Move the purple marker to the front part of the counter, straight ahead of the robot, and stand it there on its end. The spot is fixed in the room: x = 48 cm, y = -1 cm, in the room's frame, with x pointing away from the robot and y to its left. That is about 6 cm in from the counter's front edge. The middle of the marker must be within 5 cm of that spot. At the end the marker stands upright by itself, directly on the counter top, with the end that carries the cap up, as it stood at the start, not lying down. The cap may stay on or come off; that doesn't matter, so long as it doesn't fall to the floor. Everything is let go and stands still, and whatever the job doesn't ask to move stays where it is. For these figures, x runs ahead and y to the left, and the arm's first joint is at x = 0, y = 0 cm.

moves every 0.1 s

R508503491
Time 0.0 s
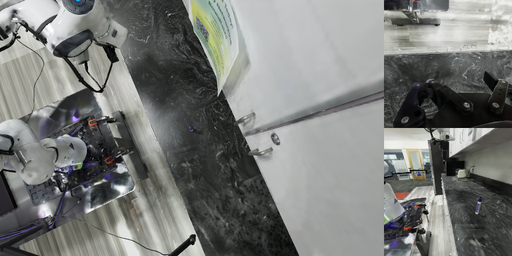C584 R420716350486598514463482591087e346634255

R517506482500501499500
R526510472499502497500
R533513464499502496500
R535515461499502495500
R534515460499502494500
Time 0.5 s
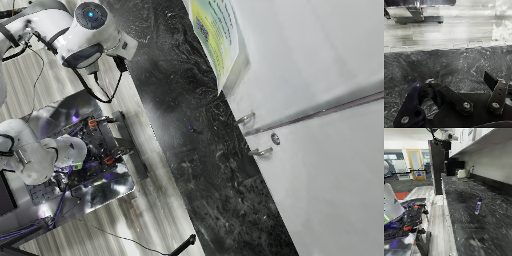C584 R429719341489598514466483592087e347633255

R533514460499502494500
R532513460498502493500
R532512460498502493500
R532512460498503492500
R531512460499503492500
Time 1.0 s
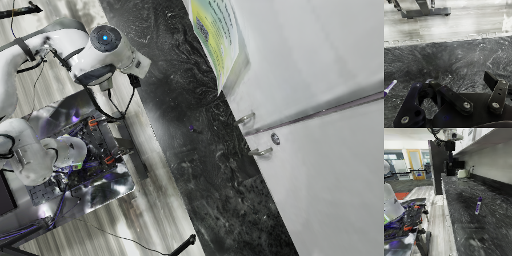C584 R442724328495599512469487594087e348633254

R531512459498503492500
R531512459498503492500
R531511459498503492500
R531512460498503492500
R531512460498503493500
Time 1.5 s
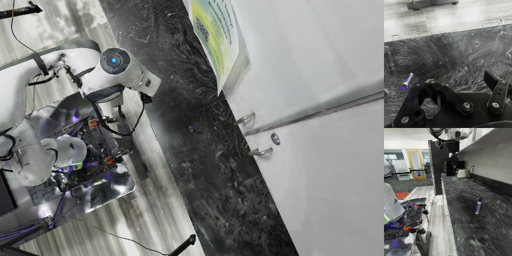C584 R454729315504599510474491596087e349633253

R532513460498503493500
R533514461498503493500
R533516461498502493500
R533517462498502493500
R533517462497502493500
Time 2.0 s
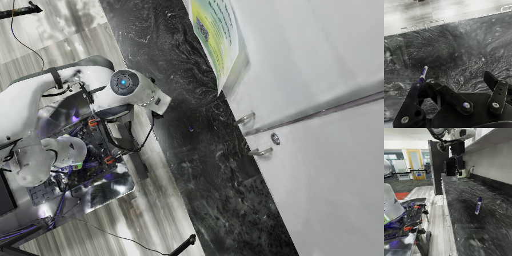C584 R465733301512599509478494597087e352634253

R534518463497502494500
R534518463497502494500
R534519464498502494500
R534520464498502495500
R533521465498501495500
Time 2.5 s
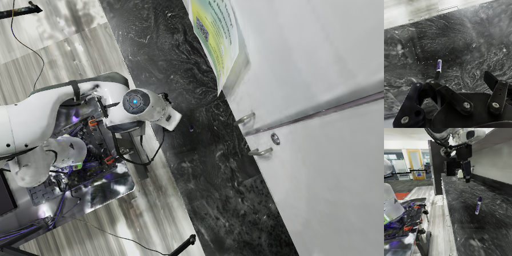C584 R477740289519598506483497598087e359634254

R525516475498500496500
R523515479498500497500
R521514482498499498500
R521512483
R520510484
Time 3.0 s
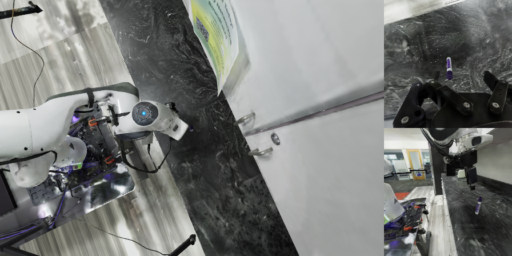C584 R483747282521598505484498599087e365635255

R518510487
R515510491
R513509494
R512508495
R511507495
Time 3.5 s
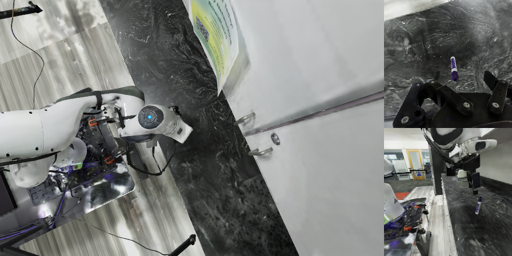C584 R486751279521598504483500599087e369636256

R511507494
R511507494
R510504495
R509502497
R508500498
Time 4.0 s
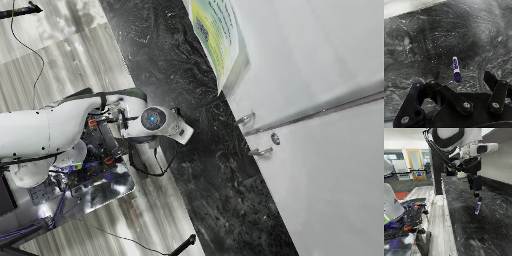C584 R487753278521598503483500599087e371637256

R507498498
R506498498
R506498498
R505499498
R503500499
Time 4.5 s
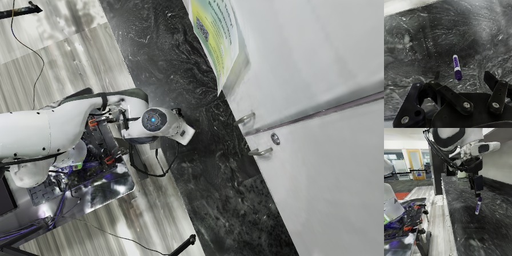C584 R489753278521598504483500598087e372637256

hold
hold
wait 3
R503508501
R507516502
R511527503500501499500
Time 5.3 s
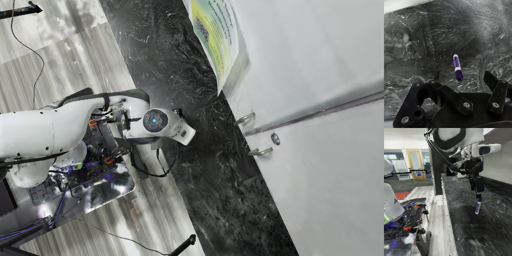C584 R490755278522597504483499598087e374638257

R514534504
R515536504
R515534505
R514529505
R512524505
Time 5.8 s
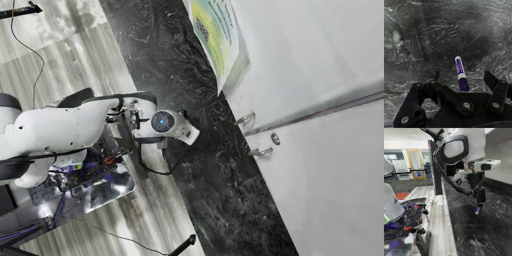C584 R494767279522597504484500599087e383642260

R509517504
R507513504
R505507503
R503503503
R501500503501499500460
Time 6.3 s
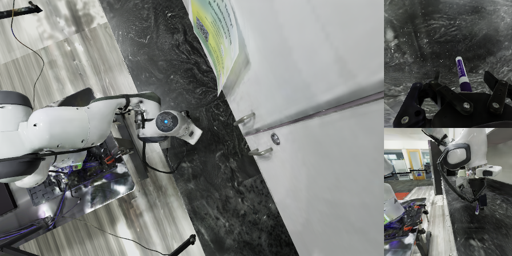C584 R496771279522597504484500599086e387644261

R500499502501499500460
R500499502500500500460
R499499501500500500460
R499499501500500500460
R499500501500500500460
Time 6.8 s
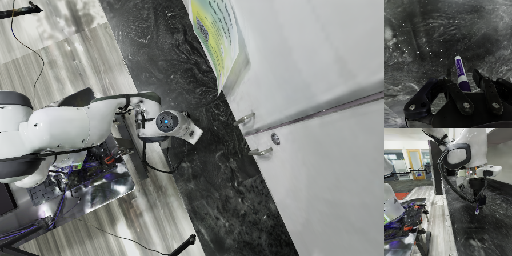C584 R496771280522597504483499599044e387644261

R499500500500500500460
R499500499500500500460
R499500499500500500470
R499500499500500500478
R499500500500500500482
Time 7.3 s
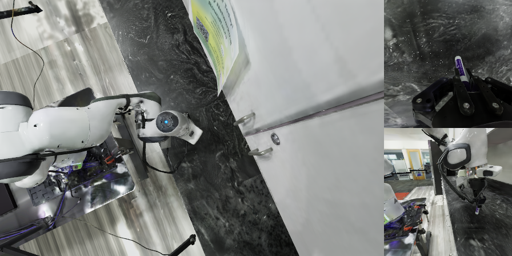C584 R496771280522597505483499599018e387644261

R499500500500500500482
R499500500500500500482
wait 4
R499490500
R499481500
R499471500
R498465499
R496471499
R496480498
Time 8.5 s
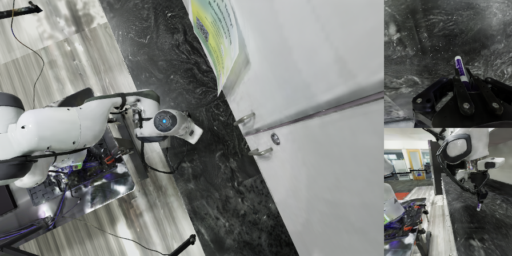C584 R497764280524597506483498599018e384642260

R496490498
R496496497498500503490
R496498497498500503490
R496498497
R498497498
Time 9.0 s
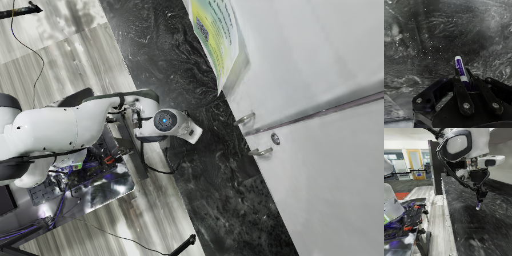C584 R496763280523597505482499598018e382642260

R499496499
R500497500
R500498500
hold
hold
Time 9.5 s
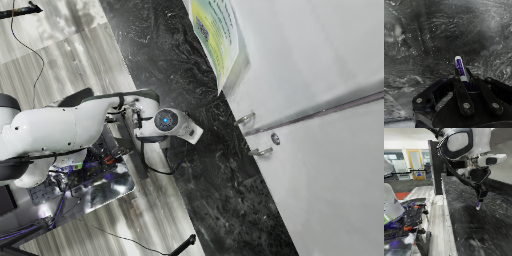C584 R496762279522597504483500599018e382641259

hold
hold
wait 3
R490500506
R480499513500498500490
R469498519500497500490
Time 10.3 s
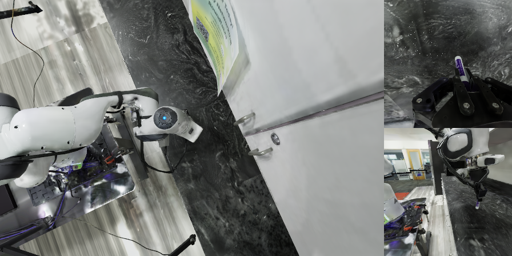C584 R495762281521598504482500598018e381641260

R461497523500496499490
R456496524501495499490
R454497524501494498490
R455497523501494498490
R456498523501494497490
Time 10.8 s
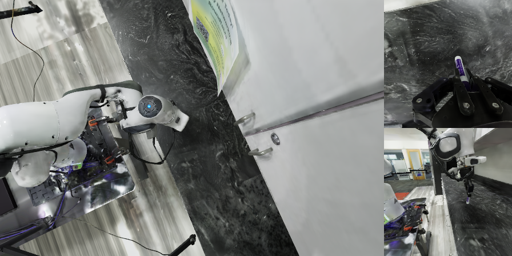C584 R481761291519598505476500597018e373638259

R457499523501493497490
R458499523501493497490
R458500523502494497490
R458500523502494497490
R460503522502495497490
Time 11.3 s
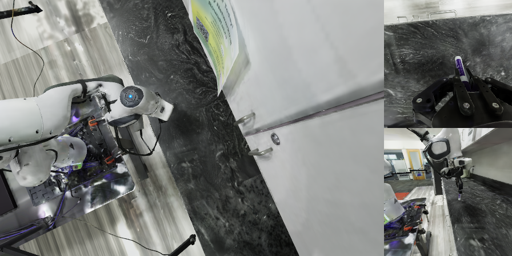C584 R466762300519598507468500595018e365635258

R464505519501496497490
R472505515501497497490
R480509510501498497490
R487512507502499497490
R491513504502500497490
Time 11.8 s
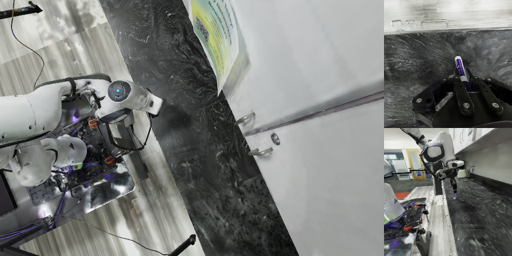C584 R457765305519598507465500594018e361635258

R495514503501500497490
R498513503501500497490
R501512503
R502512503
R502512503
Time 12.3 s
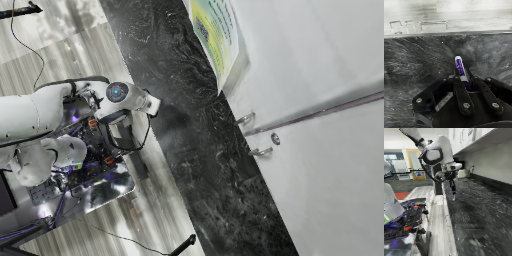C584 R455768305520598507465500594018e362635258

R502511503
R502511503
R503509503
R503508503
R503507503
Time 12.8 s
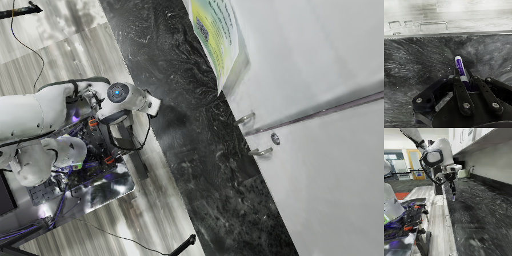C584 R455770305520598507465500594018e364635259

R503505502
R503505502
R503504502
R503504502
R501504502
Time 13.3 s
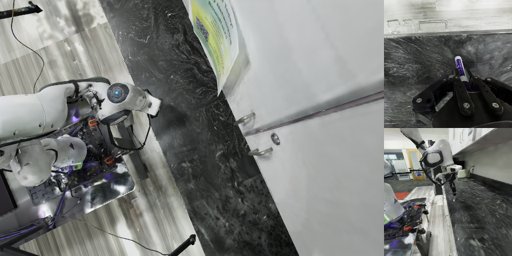C584 R456771306521598508465500594018e364636260

R501503500
hold
R500502499
R500502499
R499502499
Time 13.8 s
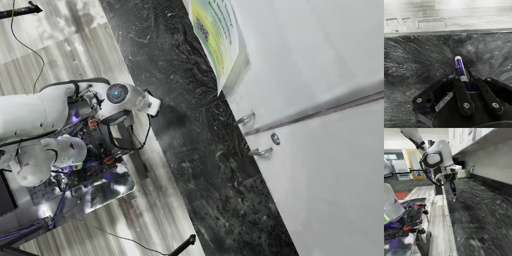C584 R456771306522597509465500594018e365636260

R499502499
R499502499
R499501499500500501517
R499501499500500501517
R499501499500500501540
R500499500500500500537
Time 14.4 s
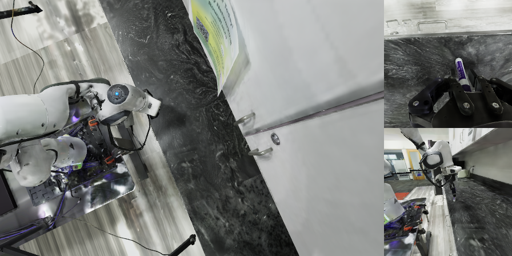C584 R455773305521598508465500594037e365636260

R501490501500499500540
R501483501501499499540
R500471501501499499538
R498461500500499499529
R495448499500499500521
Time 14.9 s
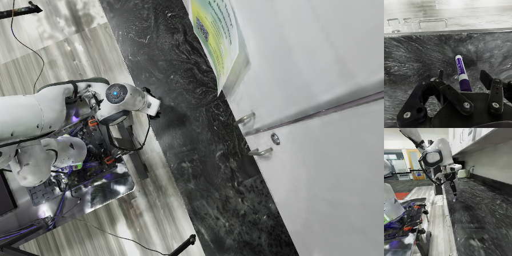C584 R456768305522597508465500594079e362635258

R492439499500499501512
R491437499
R490438500
R490455501
R491471502
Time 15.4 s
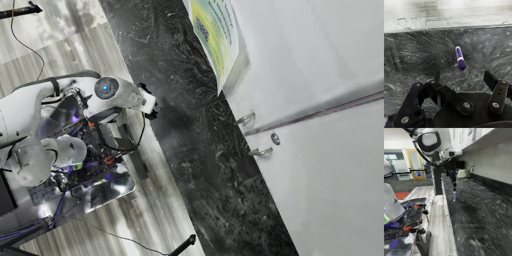C584 R455751304523597508466501594087e349633252

R492485504
R493493504
R493495505
R495494504
R497494503
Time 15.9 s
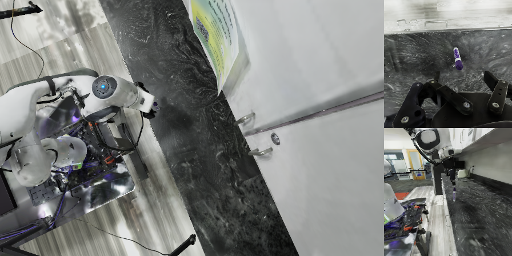C584 R453749304521597508465500594087e347633251

R499494502
R501497500
hold
hold
hold
hold
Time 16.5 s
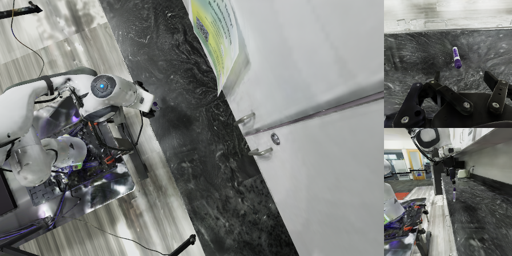C584 R453747305521597509464499593087e346633251

hold
hold
hold
hold
hold
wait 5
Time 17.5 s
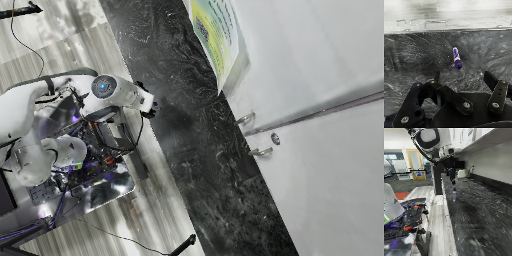C584 R453748305521597508464499593087e346633251

hold
hold
hold
hold
hold
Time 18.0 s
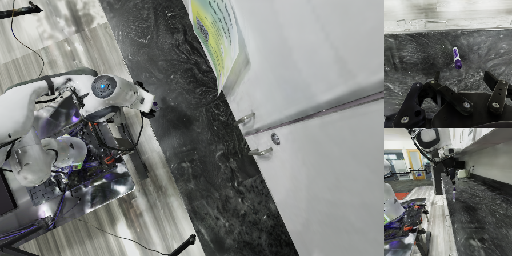C584 R453748305521597509464499593087e346633251

done
